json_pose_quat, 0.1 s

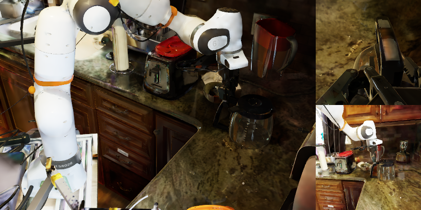R 602 111 144, 9 -7 -99, 62 79 0, 50. Camera 202 -937 902, 10 81 -58, 99 -13 0
{"arm": {"position": [0.602, 0.111, 0.144], "rotation": [0.055, 0.327, 0.943, -0.017], "gripper": 0.050}}

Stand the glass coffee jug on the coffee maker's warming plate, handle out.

{"arm": {"position": [0.609, 0.107, 0.118], "rotation": [0.053, 0.318, 0.947, -0.017], "gripper": 0.049}}
